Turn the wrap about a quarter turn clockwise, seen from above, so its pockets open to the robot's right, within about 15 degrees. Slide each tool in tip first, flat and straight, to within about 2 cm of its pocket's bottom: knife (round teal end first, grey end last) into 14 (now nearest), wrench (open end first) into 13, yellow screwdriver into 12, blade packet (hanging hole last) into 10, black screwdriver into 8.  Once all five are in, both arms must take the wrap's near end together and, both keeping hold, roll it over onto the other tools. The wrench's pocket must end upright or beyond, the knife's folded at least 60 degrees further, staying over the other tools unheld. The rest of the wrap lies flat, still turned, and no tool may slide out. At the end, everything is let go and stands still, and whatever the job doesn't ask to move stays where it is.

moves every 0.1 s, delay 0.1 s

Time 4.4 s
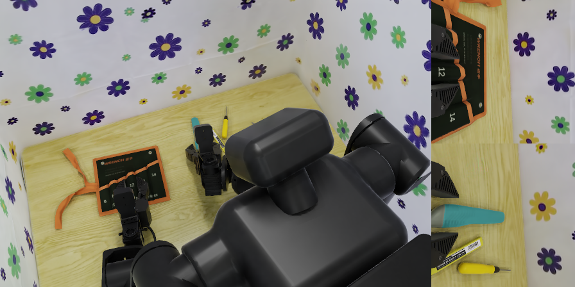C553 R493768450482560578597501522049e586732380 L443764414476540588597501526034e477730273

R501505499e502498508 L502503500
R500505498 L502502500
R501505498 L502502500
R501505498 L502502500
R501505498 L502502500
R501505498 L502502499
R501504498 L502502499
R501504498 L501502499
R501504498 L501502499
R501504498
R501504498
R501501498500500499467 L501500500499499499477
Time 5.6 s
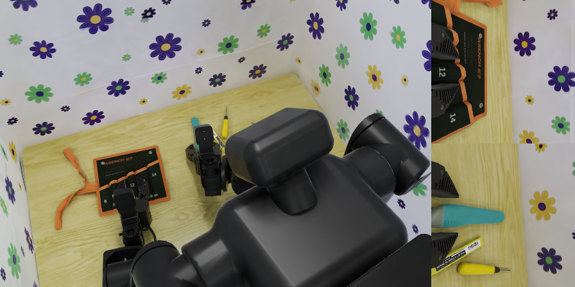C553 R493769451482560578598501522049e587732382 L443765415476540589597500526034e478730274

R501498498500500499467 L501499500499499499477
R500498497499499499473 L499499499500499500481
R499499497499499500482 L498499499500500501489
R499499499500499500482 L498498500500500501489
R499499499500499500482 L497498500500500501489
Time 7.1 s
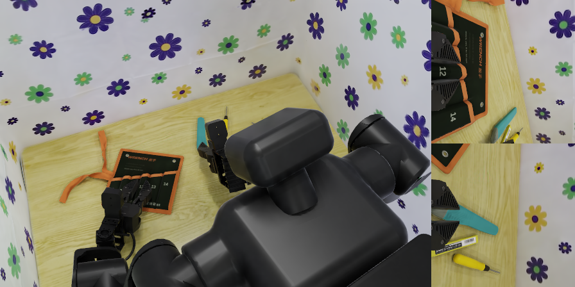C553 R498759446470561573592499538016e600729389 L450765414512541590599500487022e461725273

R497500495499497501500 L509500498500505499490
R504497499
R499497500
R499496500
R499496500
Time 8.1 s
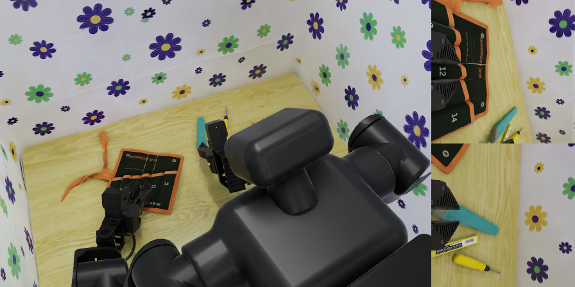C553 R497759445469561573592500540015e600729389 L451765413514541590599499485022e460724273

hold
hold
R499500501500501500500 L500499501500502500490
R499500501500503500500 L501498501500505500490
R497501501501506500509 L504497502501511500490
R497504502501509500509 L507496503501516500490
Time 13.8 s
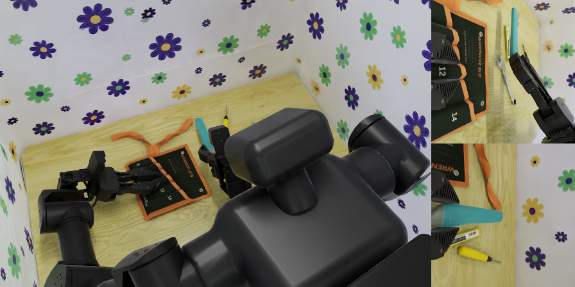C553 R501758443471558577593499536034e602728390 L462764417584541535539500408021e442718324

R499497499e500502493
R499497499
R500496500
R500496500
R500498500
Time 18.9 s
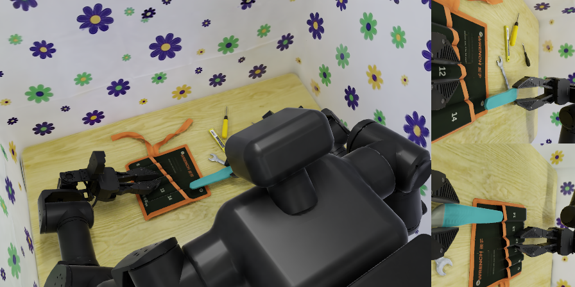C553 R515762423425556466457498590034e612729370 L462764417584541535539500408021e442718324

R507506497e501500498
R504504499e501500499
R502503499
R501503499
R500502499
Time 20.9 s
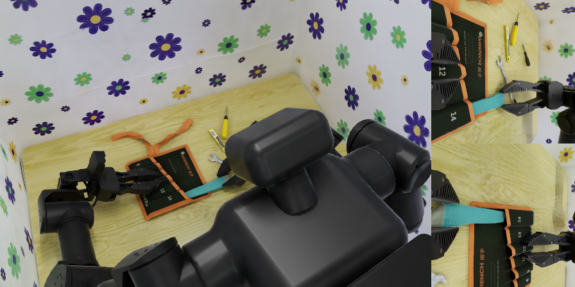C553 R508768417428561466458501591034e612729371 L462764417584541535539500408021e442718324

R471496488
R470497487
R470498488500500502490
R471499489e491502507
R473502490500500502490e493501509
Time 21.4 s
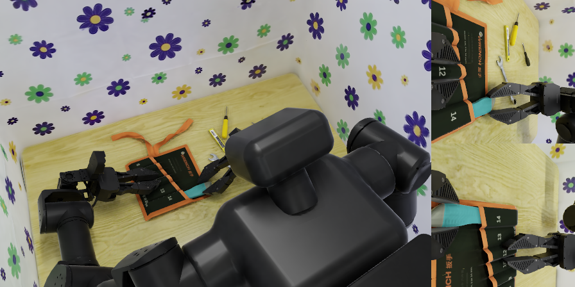C553 R492767410426558466459501591034e607730373 L462764417584541535539500408021e442718324

R481501492
R487500494
R494500498
R498501500e502499505
Re503499505
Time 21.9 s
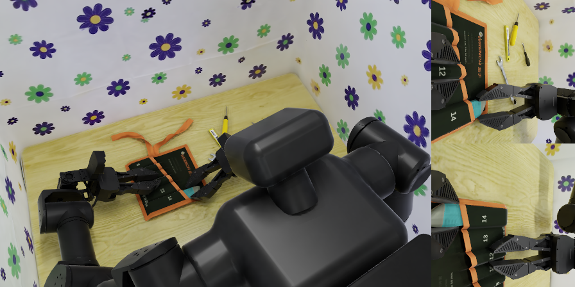C553 R486767407425557466458500591034e604731375 L462764417584541535539500408021e442718324

hold
hold
hold
R500501501500500500514 L500500500500500500514
R500501500500500500508 L500500500500500500509
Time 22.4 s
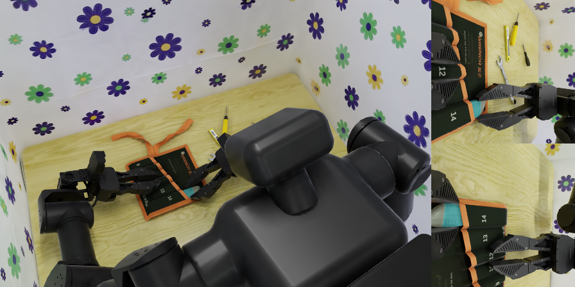C553 R486767408425557466458500591034e605731376 L462764417584541535539500408022e442718324

R500501500500500500506 L500500500500500500507
Re503499504
R502496500e505498506 L501493501
R503492500 L503488502
R506483502500502499500 L505478504
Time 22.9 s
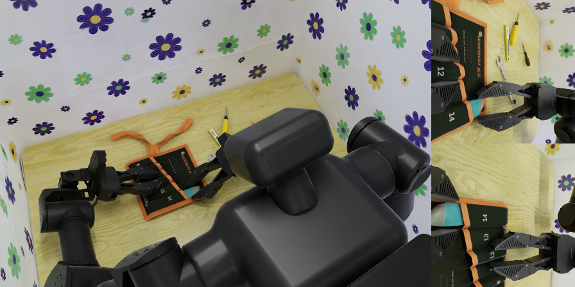C553 R487767408426558466458501591041e607730376 L463763417584541535538499408028e441718323

R508474504501504500500 L507470505
R516475509501511499500 L506473505
R523482511501516498500 L504481503e491494495
R528486510501520497493e522495474 L501491501e492494497
R529488510500521496493e520494472 L499497500
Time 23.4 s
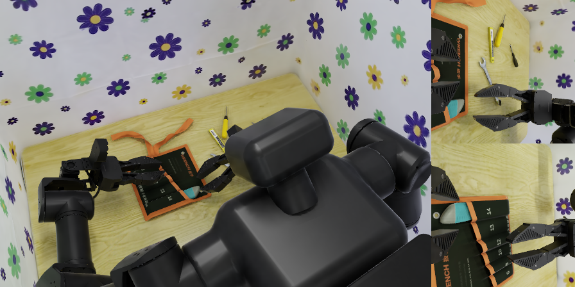C553 R495761412424561480476502597040e611729371 L466754419584541535539500408028e439717320

R530489508500521496492
R529489510500521497495 L499498501
R529493509500521497500 L499498501
R530496510500522496500 L499498500
R530498509500522496500e503494473
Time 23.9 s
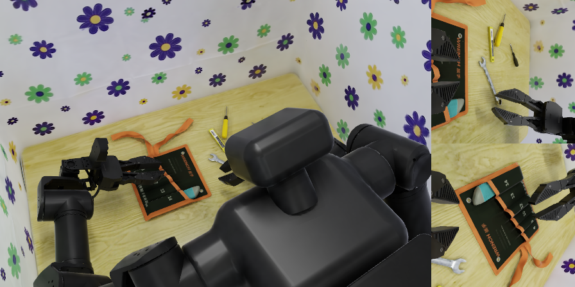C553 R513759419429569512519503598032e616726354 L466753419584541535539500408028e438716319

R528498508500521496500e500494475
R527499508500520496500
R525499508500520497500
R518498505500514499500
R511497503500509500500
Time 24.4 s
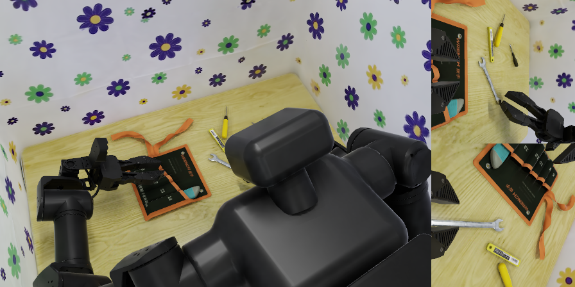C553 R526761423442574533549500587032e614725343 L466753419584541535539500408028e438716319

R505496503501505500500e500500498
R501495502e502501503
R499494501
R499494502
R499495502
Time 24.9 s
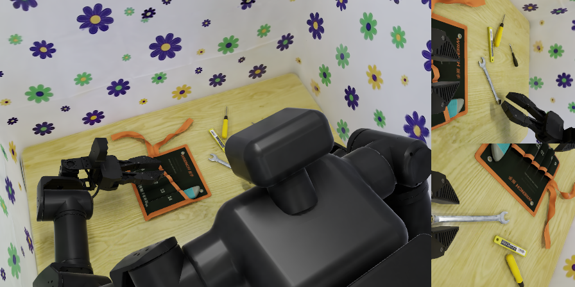C553 R528761423444575536554500584032e614724340 L466753419584541535539500408028e438716319

R499494502
R499496502
R499497501
hold
hold
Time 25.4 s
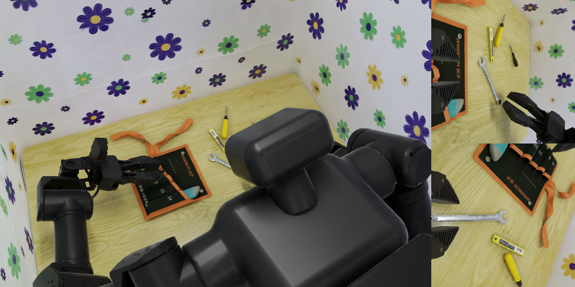C553 R528760424444574537554500584032e614724340 L466753419584541535539500408028e438716319

hold
L502501500501500500500e502502499
L506504498504500502500e506507494
L513508495508499505500e511513486
L518510492512499506500e517519477
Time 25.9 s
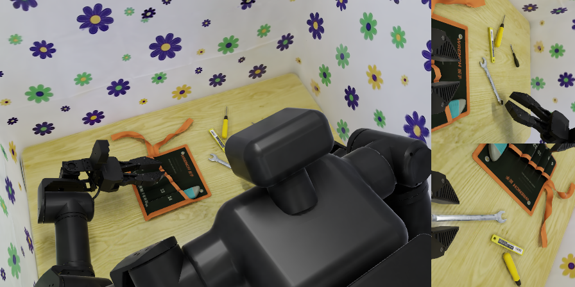C553 R528760424444574537554500584032e614724340 L467754418583542537539505408028e440718316

L519510488514498508500e522521470
L517509486516495510500e527522462
L512505481517494513500e530520455
L506503476517493514500e532516452
L500500473517492516500e533511450
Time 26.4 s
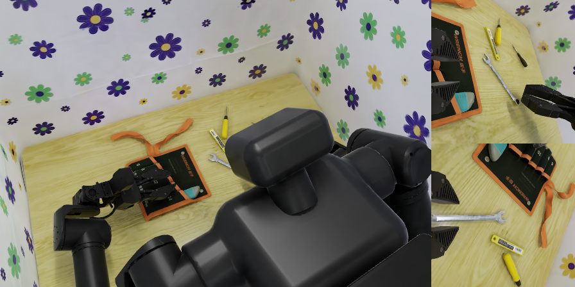C553 R528760424444574537554500584032e614724340 L473759412570546555541537417028e451727300

L496500469514492517500e533506449
L494498467512493517500e531501452
L493497468510495517500e527497457
L493498471507496515500e523494464
L495498477504497511500e518494473
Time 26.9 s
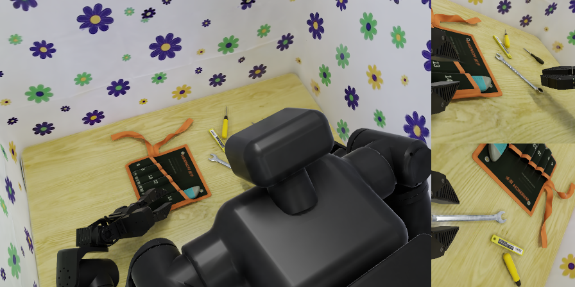C553 R528760424444574537554500584032e614724340 L470759397548550572533566432028e466729278

L498499485502498507500e512496483
L500499494501499503500e506498493
hold
hold
hold
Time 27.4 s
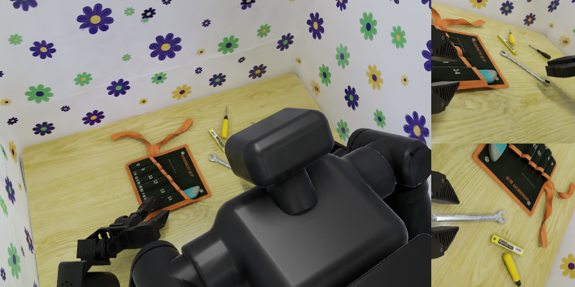C553 R528760424444574537554500584032e614724340 L469758392541552575528571435028e470727271

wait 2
R497514506
R493527511500499500500
R498529507
R502520502e506499505
R502511499499500499486e510499507
R504507500499500498486
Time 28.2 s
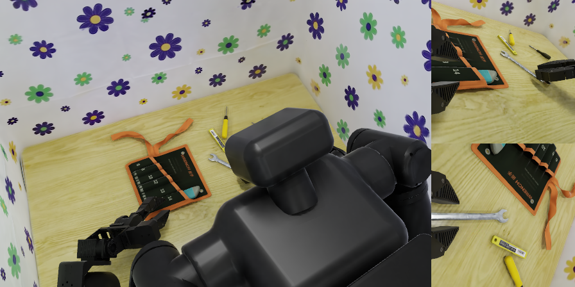C553 R525767427443573537554500584030e613724340 L470758392541552575528571435028e470727271

R502504500499500499471
R501503500500500500478
R501503499500500500487
R502504499499500499489
R501503499499500500489
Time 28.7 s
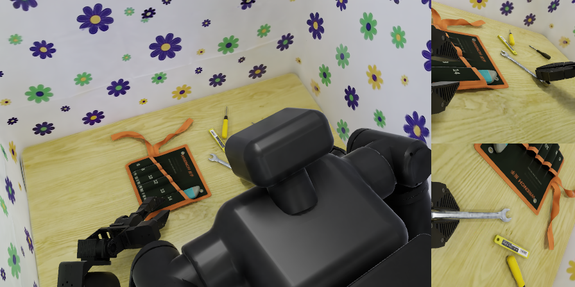C553 R526768427443574536554500584011e615724341 L470758392541552575528571435028e470727271

R501503499499500500489
R501503499
R501502499
R501486499
R501469499
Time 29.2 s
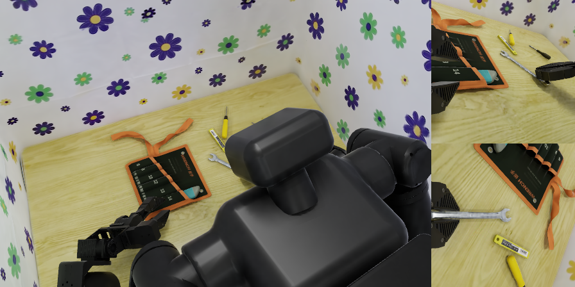C553 R526768426444575536554500584011e615724342 L470758392541552575528571435028e470727271

R498471502
R493480505503499502490
R497493502
R496492502
R497492502
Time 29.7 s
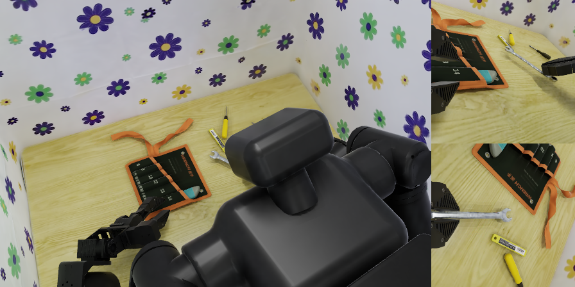C553 R527762426445576534554501584011e614726347 L470758392541552575528571435028e470727271

R497492503
R498495502
R499497501
hold
hold
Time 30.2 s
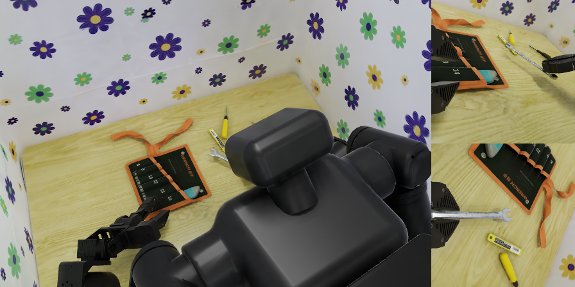C553 R526761427444575535553500585011e614726347 L470758392541552575528571435028e470727271

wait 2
R497500501501499501490e500500499
R490500503501496502490e500501504
R482502504501491503490e499504511
R475502507501486503490e497506519
R472502508502483503490e496506525
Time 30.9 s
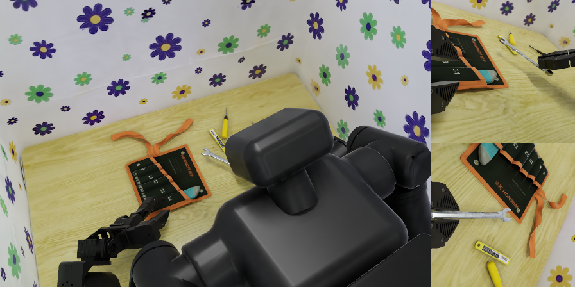C553 R520759427437571531545501589011e614727350 L470758392541552575528571435028e470727271

R470502509503480504490e497506529
R474504507503478502490e497505531
R480507506502477500490e495504534
R486507506502476499490e495503535
R495509507502476497490e495501535
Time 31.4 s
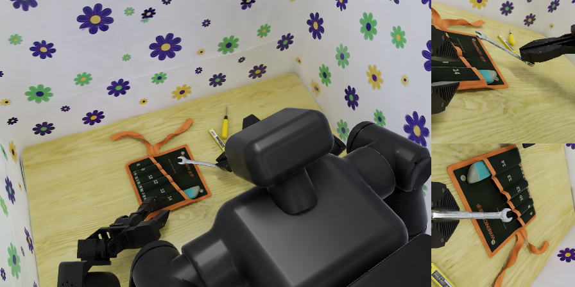C553 R505759427426567502501498600011e612729365 L470758392541552575528571435028e470727271

R503509507501477495490e495500534
R509509507501479494490e495499531
R513509508501482494490e496498527
R515508507500486494490e497497522
R513506507499490495490e498497517
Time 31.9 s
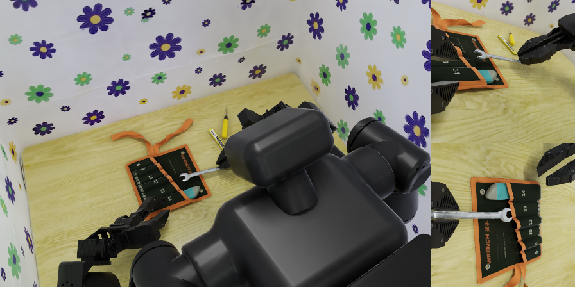C553 R509762428435573479467498594011e610729378 L470758392541552575528571435028e470727271

R509504506499494497490e498498511
R504503505e499499505
R502503503
R501502502
R501502501
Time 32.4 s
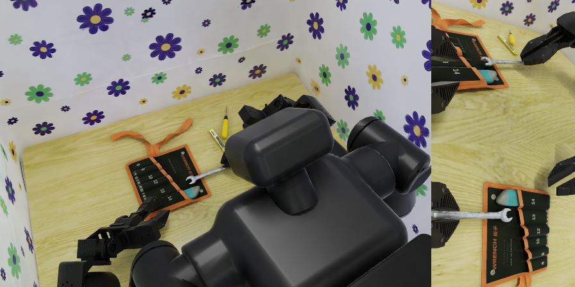C553 R512763429439575473459500591011e609728382 L470758392541552575528571435028e470727271

R501502501
R501502501
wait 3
R497505500
R495509499
R490510495
